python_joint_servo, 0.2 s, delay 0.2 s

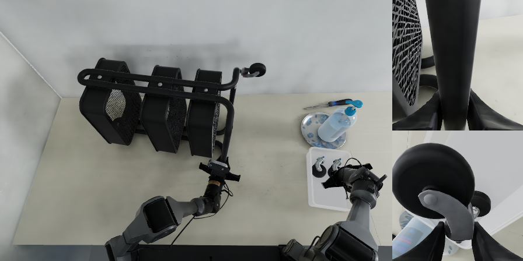R joints -39 85 -52 10 39 112, 273 -492 141, 36 -19 -91, -34 88 -32, 28. L joints -65 123 -61 -60 -50 32, 356 -69 82, 89 -29 -36, -32 -95 -3, 23. Camera 12 4 1034, 45 4 -89, 1 -100 -4
right.servo_j([-0.677, 1.482, -0.910, 0.176, 0.676, 1.951])
right.gripper.move(0.028)
left.servo_j([-1.127, 2.147, -1.064, -1.052, -0.877, 0.553])
left.gripper.move(0.023)

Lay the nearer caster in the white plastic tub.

right.servo_j([-0.768, 1.658, -1.042, 0.230, 0.858, 1.977])
right.gripper.move(0.000)
left.servo_j([-1.107, 2.148, -1.083, -1.027, -0.855, 0.555])
left.gripper.move(0.000)
